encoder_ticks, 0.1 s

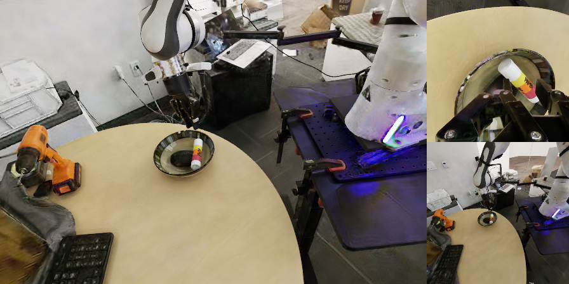R joints -30 35 9 -116 13 134 -73, 501 -141 115, -15 33 -93, -61 71 35, 37. Camera 427 458 616, 2 -71 -70, -99 9 -12
1707,2449,2147,726,2196,3569,1213,37

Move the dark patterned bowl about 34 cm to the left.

1650,2530,2126,831,2342,3515,1400,38
